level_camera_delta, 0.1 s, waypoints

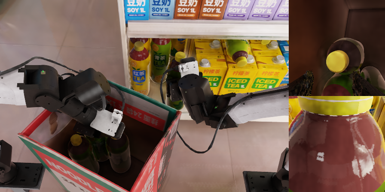R 111 632 557, -21 27 94, 97 -3 23, 69. L -101 635 365, 43 89 12, -38 30 -87, 45. Camera 925, 0 80 60, 100 0 0

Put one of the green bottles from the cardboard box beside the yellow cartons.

R501512505504504503459 L500500500500500500499
